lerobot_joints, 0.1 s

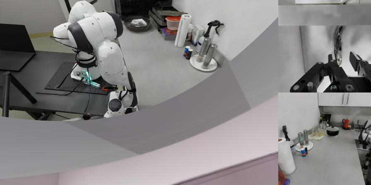R joints -46 53 0 -130 33 181 81, 262 -349 -140, -2 1 -100, 35 -94 -2, 33. Camera 440 -747 795, -7 63 -77, 99 11 0
{"j1.pos": -46.1, "j2.pos": 52.7, "j3.pos": -0.3, "j4.pos": -129.6, "j5.pos": 32.5, "j6.pos": 181.5, "j7.pos": 81.2, "grip.pos": 38}

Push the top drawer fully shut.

{"j1.pos": -42.0, "j2.pos": 44.3, "j3.pos": -3.9, "j4.pos": -135.0, "j5.pos": 32.5, "j6.pos": 176.6, "j7.pos": 82.3, "grip.pos": 25}
